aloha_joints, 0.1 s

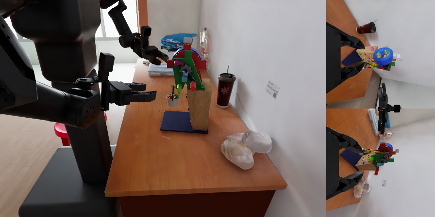R joints 148 -101 -75 -130 -28 -30 -42, 285 -144 250, 82 53 -21, 54 -84 0, 69. L joints 128 94 71 -112 49 -41 -5, 346 205 249, 59 -78 -21, -80 -61 0, 49. Camera 307 -780 552, 3 86 -51, 100 -4 -1
[2.235, 1.636, 1.234, -1.946, 0.852, -0.714, -0.079, 0.51, 2.575, -1.759, -1.307, -2.264, -0.482, -0.528, -0.732, 0.73]

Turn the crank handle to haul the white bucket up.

done
